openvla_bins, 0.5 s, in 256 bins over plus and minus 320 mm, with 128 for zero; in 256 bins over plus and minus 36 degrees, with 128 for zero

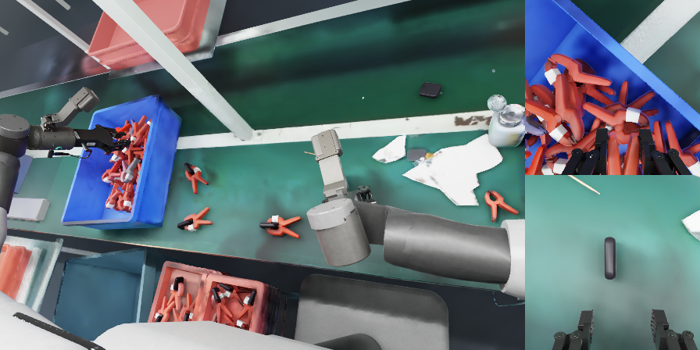R 176 40 660, 31 -14 94, 89 -31 -34, 45. L -387 -101 906, 61 -7 79, 60 69 -40, 24. Camera 710, -44 -35 -83

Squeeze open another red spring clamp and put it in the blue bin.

127 128 128 128 128 128 160 123 128 131 125 127 120 0
